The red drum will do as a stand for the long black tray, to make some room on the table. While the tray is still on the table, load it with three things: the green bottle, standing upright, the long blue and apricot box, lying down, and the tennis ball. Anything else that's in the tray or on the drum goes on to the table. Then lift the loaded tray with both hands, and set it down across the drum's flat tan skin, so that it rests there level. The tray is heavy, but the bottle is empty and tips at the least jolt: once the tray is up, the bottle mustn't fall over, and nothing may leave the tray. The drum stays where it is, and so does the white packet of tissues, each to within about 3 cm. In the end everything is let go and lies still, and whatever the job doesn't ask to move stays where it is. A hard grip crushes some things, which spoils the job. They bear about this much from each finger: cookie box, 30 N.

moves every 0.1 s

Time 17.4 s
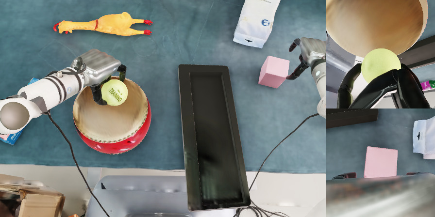C563 R599691387453586522520486597088e607605293 L471667349544586475550500586065e411568301

L526502502
L533504502
L531504502
L530506503
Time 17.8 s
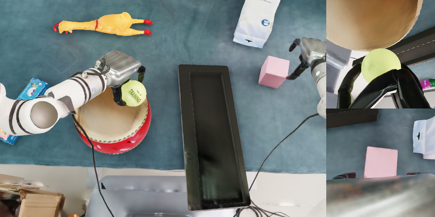C563 R599691387453586522520486597088e607605293 L483669350543586475551500586065e421570307

L532508504
L537509503
L522505502
L522505502
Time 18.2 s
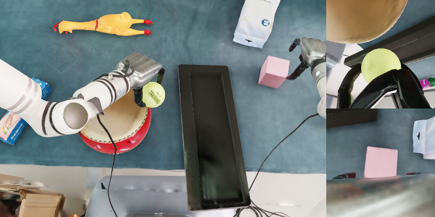C563 R599691387453586522520486597088e607605293 L494671350544586474551500586065e431573311

L528509504
L537511501
L522507501
L521507502
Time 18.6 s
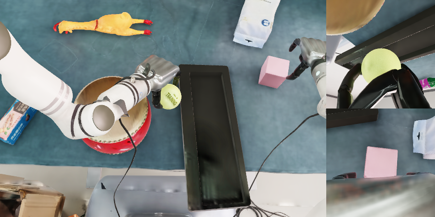C563 R599691387453586522520486597088e607605293 L505675351543586475550500586065e443578314

L527510504
L536512501
L522508501
L522509501
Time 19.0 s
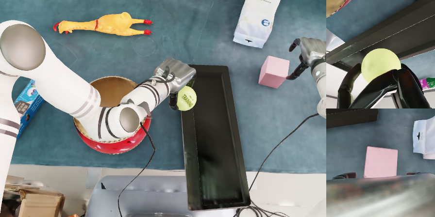C563 R599691387453586522520486597088e607605293 L516679352544586475550500586065e452582315

L527513503
L535515500
L521510499
L520511500
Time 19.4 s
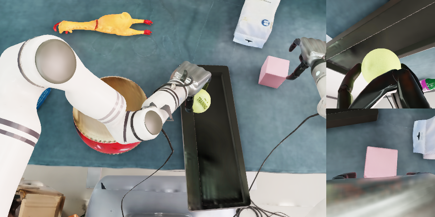C563 R599691387453586522520486597088e607605293 L526684353544586475550500586065e461588313

L526516503
L532520500
L528523500
L525526501
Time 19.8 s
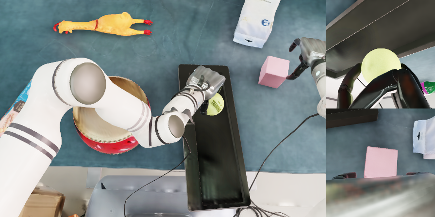C563 R599691387453586522520486597088e607605293 L537692354544587475550499586065e470597311

L517520500
L510519498
L507520501
L504520499
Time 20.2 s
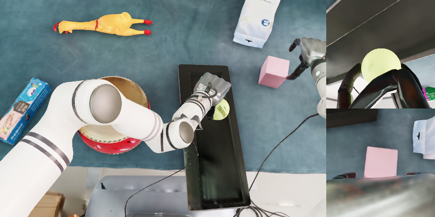C563 R599691387453586522520486597088e607605293 L542700354544586475550500586065e474605308

L501516499
L499510501
L499507500
L499503500500500500530
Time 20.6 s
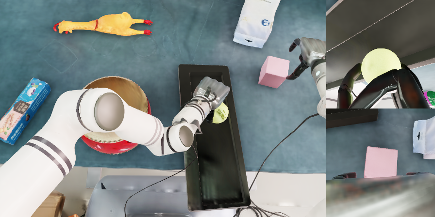C563 R599691387453586522520486597088e607605293 L542704354544586475551500586065e475609306

L500501500500500500530
L500500501500500500517
L500500501500500500505
hold
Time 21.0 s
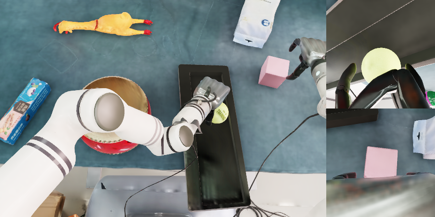C563 R599691387453586522520486597088e607605293 L542704354544586475551500586085e474608307

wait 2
L494489503
L489479506
L486471512
L486472510
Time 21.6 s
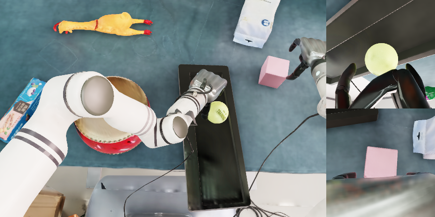C563 R599691387453586522520486597088e607605293 L538696356543586474551500586085e471602310

L491483506
L497494503
hold
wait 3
L495495498500497501500
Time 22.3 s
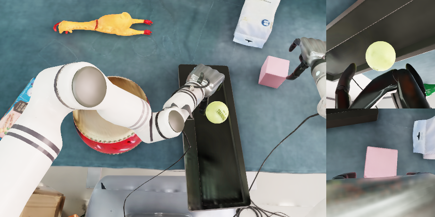C563 R599691387453586522520486597088e607605293 L536693357543587475550500587085e469597311

L490490498500494501500
L480483499500490501500
L471481499500488501500
L474483500500489501500
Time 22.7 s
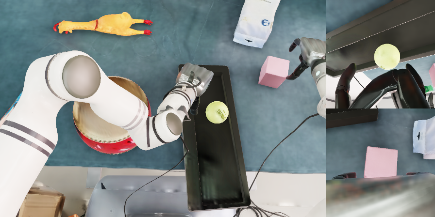C563 R599691387453586522520486597088e607605293 L527687355545587480538502592085e468592312

L473486500501489501500
L469488498500489501500
L464489497500488501500
L478492500500492501500
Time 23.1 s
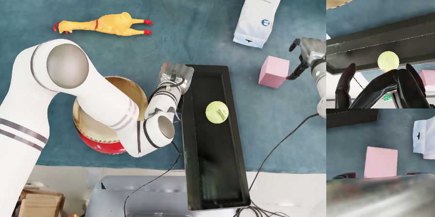C563 R599691387453586522520486597088e607605293 L515683354546588486524502597085e465587312

L478494499500492501500
L471492498500489501500
L463492498500487501500
L477494499501492501500
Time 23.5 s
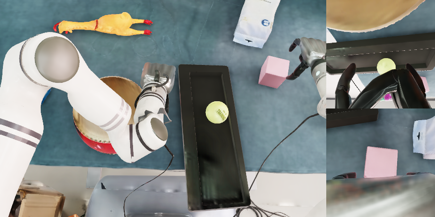C563 R599691387453586522520486597088e607605293 L504681353546589493510503599085e462585313

L477495499500492501500
L471495498500489501500
L462494498500487501500
L477496498500492501500
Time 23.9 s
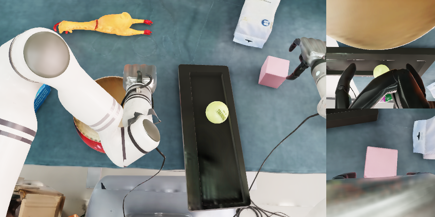C563 R599691387453586522520486597088e607605293 L493679352545589498496504600085e459583313

L477496499500492501500
L471496498500490501500
L462496498500487502500
L476497499500492501500
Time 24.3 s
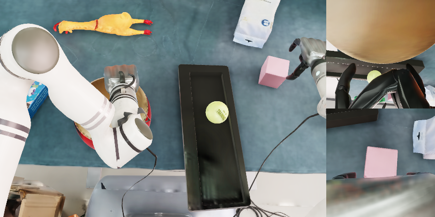C563 R599691387453586522520486597088e607605293 L482678351543590504484504599085e456583314

L477497499500492500500
L470497498500489501500
L462497498500487502500
L477497499500492501500
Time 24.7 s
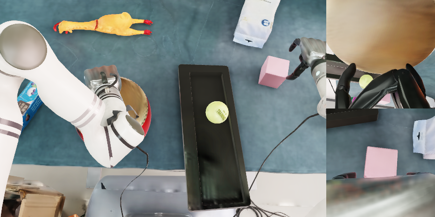C563 R599691387453586522520486597088e607605293 L471678350541591509471504595085e452582315

L476498499500492501500
L470498498500490501500
L461498498500487502500
L476498499500492501500
